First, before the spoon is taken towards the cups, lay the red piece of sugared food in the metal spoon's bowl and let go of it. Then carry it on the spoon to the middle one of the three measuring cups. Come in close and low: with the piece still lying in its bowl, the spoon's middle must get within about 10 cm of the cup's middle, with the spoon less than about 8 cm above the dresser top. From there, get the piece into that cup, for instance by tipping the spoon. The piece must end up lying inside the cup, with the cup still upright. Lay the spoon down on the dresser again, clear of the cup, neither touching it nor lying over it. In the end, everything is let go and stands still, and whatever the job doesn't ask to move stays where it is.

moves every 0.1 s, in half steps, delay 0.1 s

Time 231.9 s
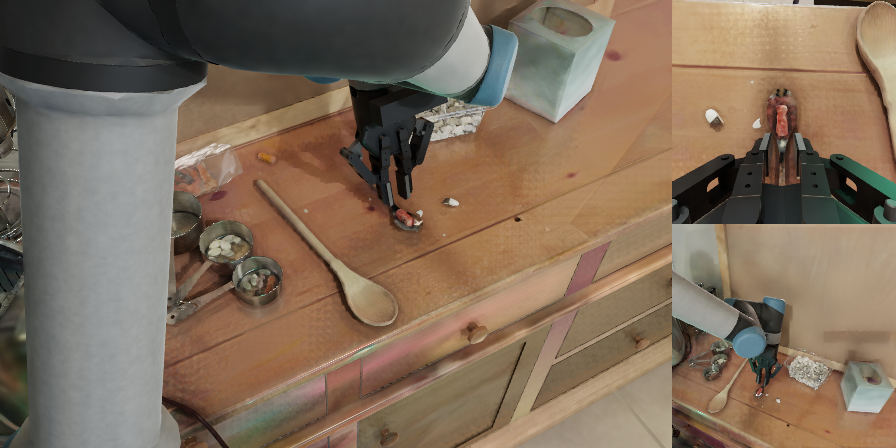C550 R517668410517593469413499451020

R487528524489500493500
R493528514
R496520508
R500514506
R501506504
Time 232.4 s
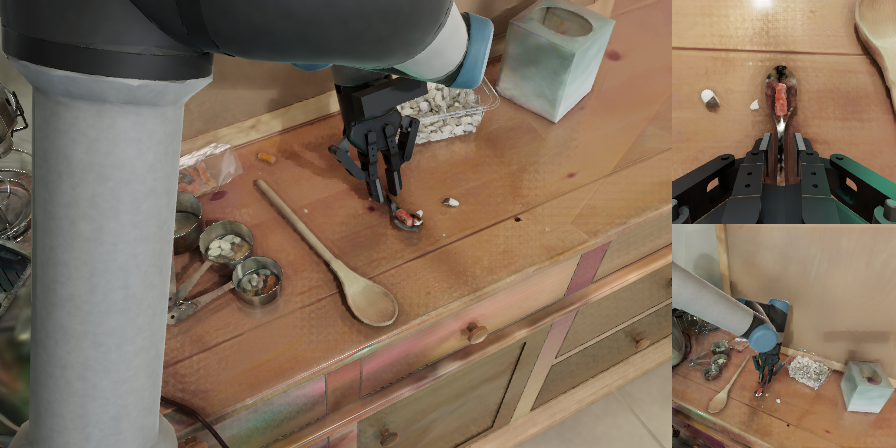C550 R515671413520591463413499451020

R503504503
hold
hold
hold
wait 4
R500498500500500500480
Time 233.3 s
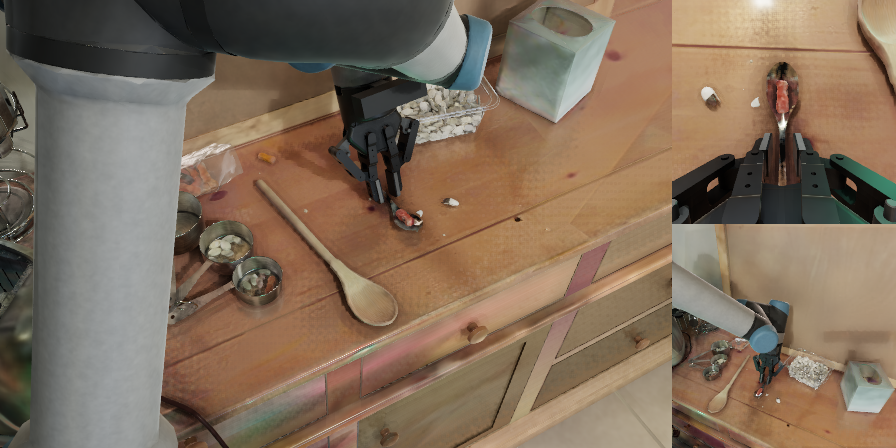C550 R515672414521590463413500451020

R500498500500500500480
R500498500500500500480
R500498497
R500498497500500500492
R500498497500500500494
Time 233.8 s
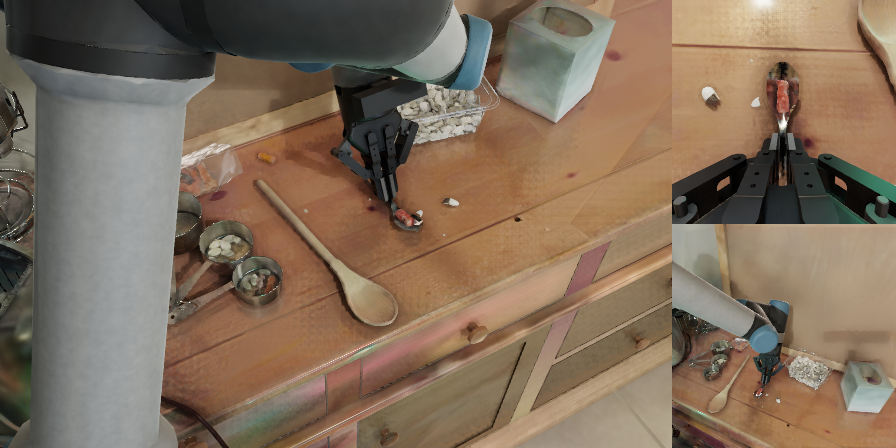C550 R515672414521591463413500451006

R497480497503500500494
R496460498504500502494
R483442496507500505494
R474428493509500505494
R442434486512500508494
R413442477516500510494
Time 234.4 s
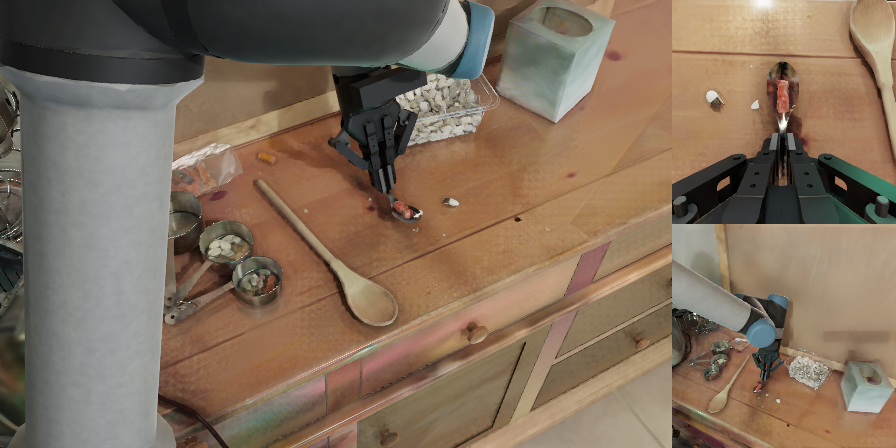C550 R514666414520592465413500451006

R385454471519500510494
R368464467520502512494
R358474465520502512494
R353480464520502512494
R354486463518502509494
